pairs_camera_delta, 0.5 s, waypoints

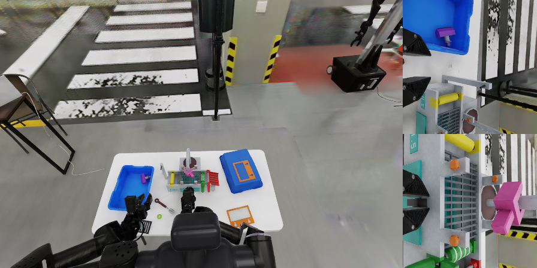R -79 363 1274, -1 -35 94, 100 -3 -1, 15. L -309 352 1101, 4 -30 95, 100 -6 -6, 30. Camera 1304, -2 -64 -77

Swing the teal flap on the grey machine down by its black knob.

R: position x=+0 y=+0 z=+0 rotation rx=+0.1 ry=+0.0 rz=+0.1 grip=-12 | L: position x=+0 y=+0 z=+0 rotation rx=+0.0 ry=-0.1 rz=+0.0 grip=+1
